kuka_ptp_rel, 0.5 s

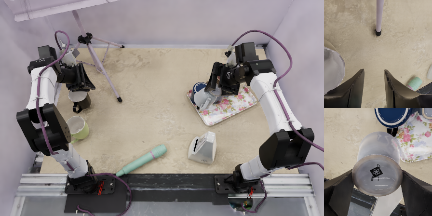R joints 7 88 86 -60 -18 18, 330 -197 211, 40 37 -84, -2 -91 -41, 65. L joints 18 101 88 -57 35 4, 375 322 165, 43 -46 -78, 0 -86 51, 27. Camera -152 18 966, 47 -1 -88, 0 -100 0

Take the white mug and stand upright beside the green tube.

R: PTP_REL {A1 -3.09, A2 -1.27, A3 -5.36, A4 9.03, A5 -12.66, A6 6.22}
R: GRIP(24.2)
L: PTP_REL {A1 -5.59, A2 -4.26, A3 -9.70, A4 12.17, A5 9.32, A6 -14.49}
L: GRIP(28.0)
